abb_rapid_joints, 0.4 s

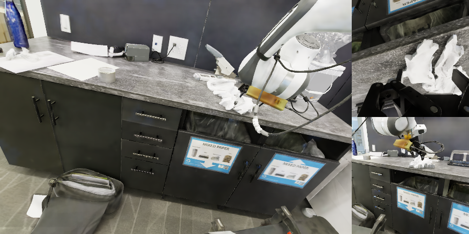R joints 19 18 -26 -134 29 185 1, 632 -143 80, 54 -20 -82, 53 84 14, 88. Camera 26 377 372, 80 -26 -54, -18 -97 18
MoveAbsJ [18.8,17.6,-25.9,-134.0,29.0,184.9,0.9], vmax, fine, tool0;
g_MoveTo 88.2;

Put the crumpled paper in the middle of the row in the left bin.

MoveAbsJ [18.9,19.0,-28.1,-129.9,27.7,180.6,0.8], vmax, fine, tool0;
